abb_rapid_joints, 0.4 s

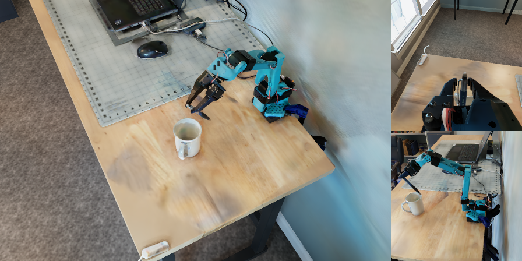R joints -7 -7 -22 60 93, 289 44 239, 85 10 -52, 12 -99 2, 13. Camera 585 578 1024, -28 -50 -82, -87 49 0
MoveAbsJ [-7.0,-7.1,-22.1,60.3,93.0], vmax, fine, tool0;
g_MoveTo 13.2;

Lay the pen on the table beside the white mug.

MoveAbsJ [-18.9,0.0,-14.8,74.8,93.0], vmax, fine, tool0;
g_MoveTo 0.0;
